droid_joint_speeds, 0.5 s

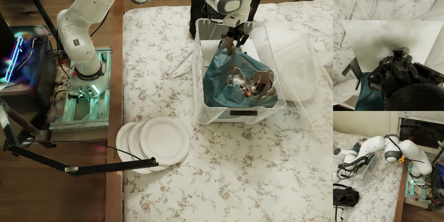R joints 21 45 -14 -79 -5 124 107, 734 85 182, 5 -24 -97, 100 -3 6, 36. Camera 310 -715 1068, 4 46 -89, 100 -8 1

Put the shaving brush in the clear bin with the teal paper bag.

[-0.01, 0.00, 0.00, -0.01, 0.00, 0.01, -0.01, 0.41]
